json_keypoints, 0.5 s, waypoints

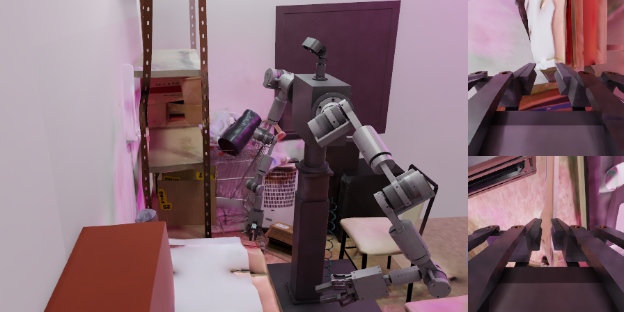R 163 -420 -300, 10 -4 -99, 95 -31 11, 14. L 106 690 164, 89 -25 -38, -36 10 -93, 31. Camera 514 1774 1060, -10 -93 -34, -99 11 0
{"right": {"points": [151.0, -414.8, -180.2, 146.4, -414.2, -301.4, 179.0, -424.9, -297.7]}, "left": {"points": [-1.4, 719.0, 209.3, 96.6, 692.1, 140.5, 115.1, 687.0, 187.8]}}

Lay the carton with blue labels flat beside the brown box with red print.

{"right": {"points": [151.5, -414.3, -200.7, 146.9, -413.5, -321.9, 179.7, -424.2, -318.2]}, "left": {"points": [-1.2, 719.0, 209.3, 96.6, 692.2, 140.3, 115.4, 686.9, 188.2]}}
